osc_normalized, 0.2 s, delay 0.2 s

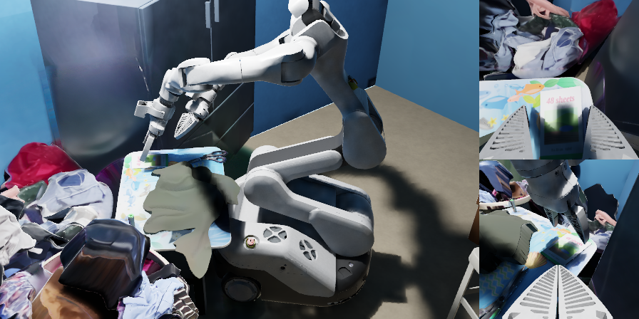R 497 -86 74, 46 67 -57, 82 -57 0, 0. L 610 20 60, 41 7 -91, 17 -98 0, 113. Base. Camera -26 1771 1263, 12 -82 -56, -99 -14 0

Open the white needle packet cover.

[0.000, 0.000, 0.000, 0.000, 0.000, 0.000, 1.00, 0.028, -0.033, 0.031, -0.001, -0.011, 0.017, -0.89, 0.000, 0.000, 0.000]
